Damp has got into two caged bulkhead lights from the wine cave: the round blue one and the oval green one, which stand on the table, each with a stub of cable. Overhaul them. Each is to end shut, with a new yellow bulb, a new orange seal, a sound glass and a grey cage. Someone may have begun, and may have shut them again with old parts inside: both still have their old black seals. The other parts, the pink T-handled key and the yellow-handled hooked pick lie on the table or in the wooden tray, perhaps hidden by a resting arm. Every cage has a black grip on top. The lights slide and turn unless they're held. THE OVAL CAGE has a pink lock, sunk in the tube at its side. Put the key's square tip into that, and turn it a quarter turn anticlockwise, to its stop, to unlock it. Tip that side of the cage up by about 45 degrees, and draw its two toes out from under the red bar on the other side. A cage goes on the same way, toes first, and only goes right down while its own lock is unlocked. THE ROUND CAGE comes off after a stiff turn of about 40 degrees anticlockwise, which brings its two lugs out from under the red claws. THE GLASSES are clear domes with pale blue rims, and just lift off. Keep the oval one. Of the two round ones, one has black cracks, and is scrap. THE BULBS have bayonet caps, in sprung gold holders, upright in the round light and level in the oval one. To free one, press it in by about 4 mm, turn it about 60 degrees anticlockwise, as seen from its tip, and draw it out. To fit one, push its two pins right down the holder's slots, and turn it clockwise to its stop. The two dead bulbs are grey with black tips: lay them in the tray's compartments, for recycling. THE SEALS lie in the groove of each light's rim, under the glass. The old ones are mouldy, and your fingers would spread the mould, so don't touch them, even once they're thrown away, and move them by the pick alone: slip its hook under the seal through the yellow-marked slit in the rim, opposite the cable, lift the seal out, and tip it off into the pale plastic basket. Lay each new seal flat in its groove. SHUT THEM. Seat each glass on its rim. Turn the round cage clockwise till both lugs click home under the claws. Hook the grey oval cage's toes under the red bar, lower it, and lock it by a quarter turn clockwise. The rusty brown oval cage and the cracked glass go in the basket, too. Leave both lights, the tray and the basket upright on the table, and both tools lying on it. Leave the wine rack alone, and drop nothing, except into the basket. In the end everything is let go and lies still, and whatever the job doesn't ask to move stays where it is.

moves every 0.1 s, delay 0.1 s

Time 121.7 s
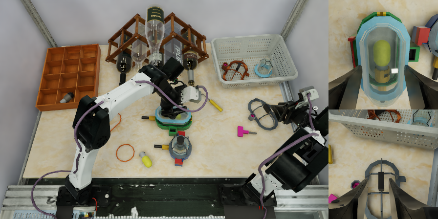C561 R605711369464522591593510535030 L507720366547588494493498400063

L502489502502500498490
L501492501
L500494500
L500496500
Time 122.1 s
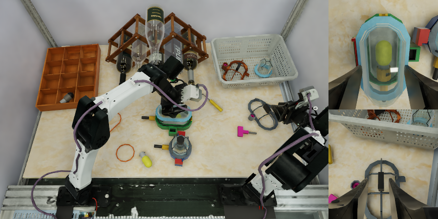C561 R605711369464522591593510535030 L507718367549587496493499400063

hold
hold
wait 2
R486500493499495498500 L486498495500498500490
R473499488498490496500 L472496491500496500490
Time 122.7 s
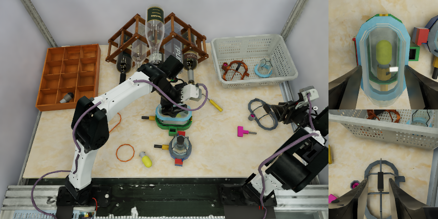C561 R605711369464522591593509535030 L507717367549587496493500400063

R466498484497488496500 L465495488500495500490
R459498482497485495506 L460493489500494499490
R455500480496484496506 L460496493501493499490
R452500479495482496505 L458501491500493500490
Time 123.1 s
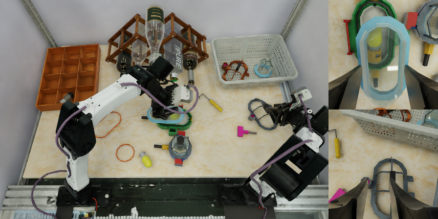C561 R597710366458526587591504542033 L497712362550587499496501400063

R463499483497486498500 L469506493499495501490
R464497483497486497500 L469506493499495500490
R464495483497486497500 L467508492499495500490
R458493482497483496500 L457510488498494501490
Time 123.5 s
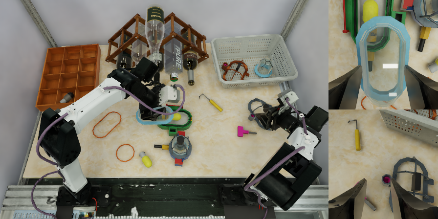C561 R586711361448531580584502554035 L487709359551586502502501400063

R467492486498487496500 L467508492499496501490
R469492485497487496507 L468507492499496501490
R467494483496487495507 L466511489498497501490
R460493481496485494505 L457516484497496502490
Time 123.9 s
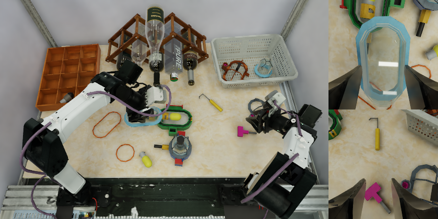C561 R576710357439535571576500565039 L476707357551586507509503400063

R469493485497488496500 L465514488497497502490
R471494484497489496500 L466512488498497502490
R470496483495489496500 L465514486497497502490
R463495481494486495500 L457518482495496502490
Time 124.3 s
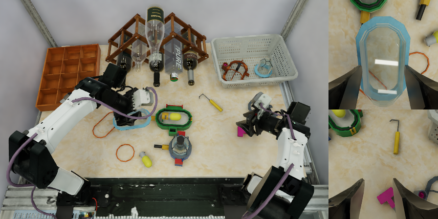C561 R565709352433540562567497574042 L465707354551585511515504401063

R470494485496489496500 L465516486495497502490
R472494484495490496506 L466515485496498502490
R471494484495490496506 L466516483495499501490
R464494482493488495505 L458519478494497502490
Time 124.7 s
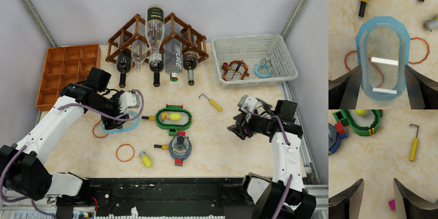C561 R555708348428545552556494583045 L454707351550585515520505402063

R471493485494491497500 L466516482494498502490
R474493486494493497500 L468516482495499501490
R473493486493493496500 L467518481494499501490
R467492484493490495500 L459520478493498501490
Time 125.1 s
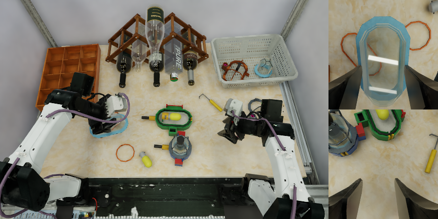C561 R545708343424551541544494590047 L443706348549585518526506404063

R473492488495492496500 L467518480493499501490
R476492489495493495507 L470519479493500500490
R474492489495493495507 L470522478493500499490
R466490487495490494505 L463525476492499499490
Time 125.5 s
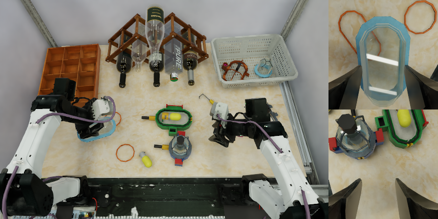C561 R535707338422556528532496595051 L431707345547586521532507405063

R473491491496493496500 L472522480493500499490
R477493494496495495500 L475523480493501498490
R478493495496496495500 L475526479494501497490
R472491494497493495500 L467529476493499497490
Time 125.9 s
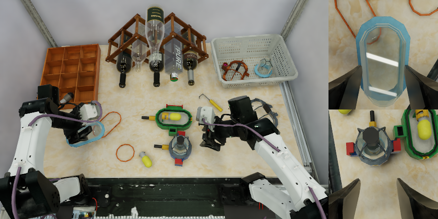C561 R526706333423561517520498598054 L420710341544586524536507407063

R478491496498495497500 L476525479493500497490
R489493502 L479526480493502497490
R497493506 L479530480493502496490
R498492507 L471535476492499495490
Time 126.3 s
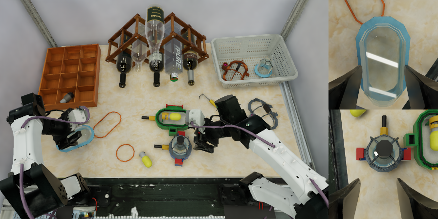C561 R521706330424565510512500599054 L409714338542587527541509409063

R497492507 L480530479492500495490
R497492506 L486531482493502495490
R497493505 L492532485494504495490
R498496503 L492533484493502495490
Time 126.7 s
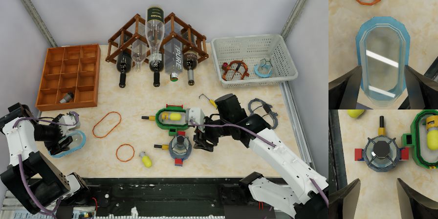C561 R520705331424564511514499599054 L401719335541587528544508411063

R499499502 L495534486494501495490
L501532489494502495490
L504531490494502495490
L505529490494502495490
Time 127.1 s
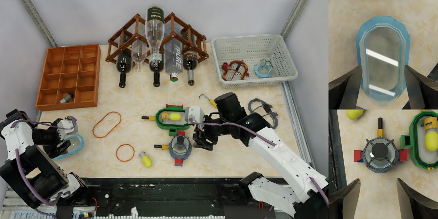C561 R520704331424564511514500599054 L397724334541587528544508411063

L505525490494501495490
L506523489494501495490
L507523489493500495490
L508525488493500494490
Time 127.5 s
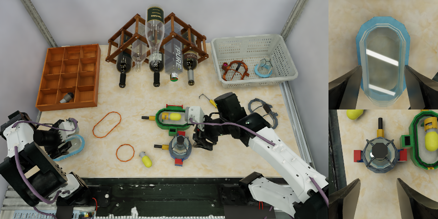C561 R520704332424564511514500599054 L397727335541587528543509410063

L508526487492500494490
L508524487492500494490
L508520487492500494490
L508517487493500494490
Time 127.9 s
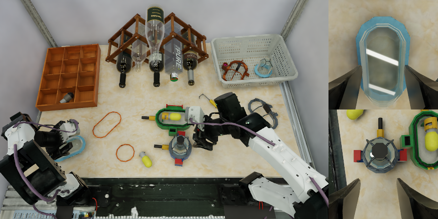C561 R520704332424564511514500599054 L397730335541587528543509410063

L509516486493500494490
L509516486492500494490
L510516486492500494490
L509514487493500495490
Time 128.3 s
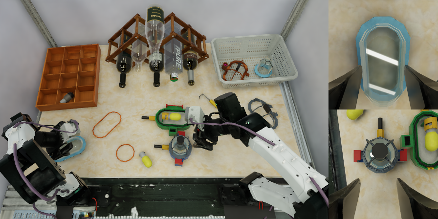C561 R520704332424564511514500599054 L397731334542587527543507410063

L505508491495500497490
L502503495
L500500498
L500500498
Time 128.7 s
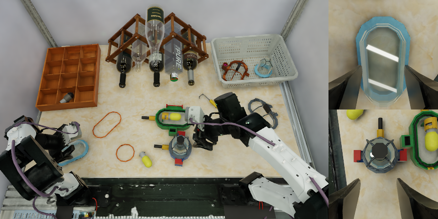C561 R520704332424564511514500599054 L399734332545586523544501410063

L500500498
hold
hold
hold
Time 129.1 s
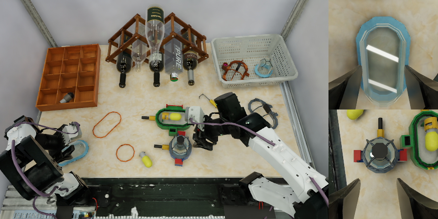C561 R520704332424564511514500599054 L399734332545587523543501410063

hold
hold
hold
hold
L500499501501500500516
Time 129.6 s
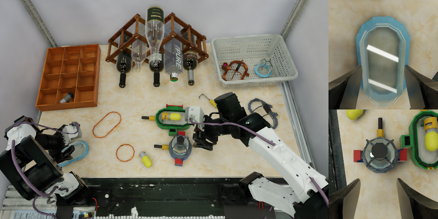C561 R520704332424564511514499599054 L399734331545587522543500410063

L500499501501500500516
L500499501501500500515
hold
hold
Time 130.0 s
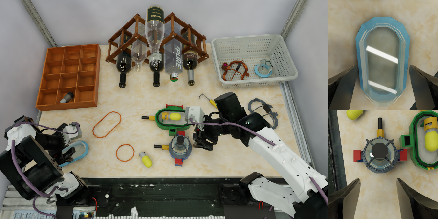C561 R520704332424564511514499599054 L399734331545587522543500410078

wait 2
L499492501
L499484501
L496467499
L492453498
L509461498501503498500
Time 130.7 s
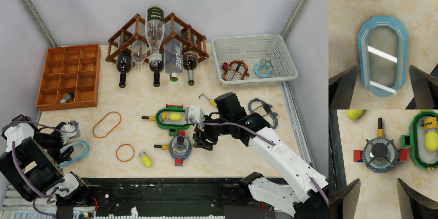C561 R520704332424564511514499599054 L398729331544587523544501410078

L530476496500507494500
L548491494498509491500
L555497496498509489493
L555501497498506489493
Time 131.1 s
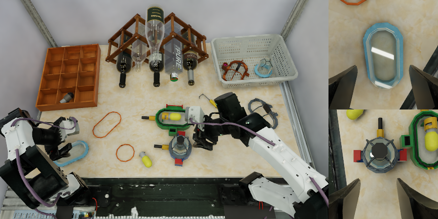C561 R520704332424564511514499599054 L403721332547586521536503407077

L554502499499505489494
L539502500499501491500
L537502504500501492500
L539503506501501492500
